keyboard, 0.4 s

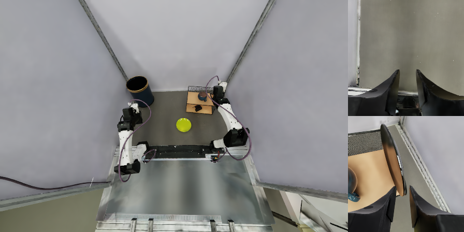R 369 683 566, 50 45 74, 86 -20 -47, 26. L -322 716 380, -7 71 70, 100 1 9, 32. Camera 962, -4 87 49, 100 4 0

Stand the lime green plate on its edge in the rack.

R> a35 r6 s37 k3 q2 l2 L> x1
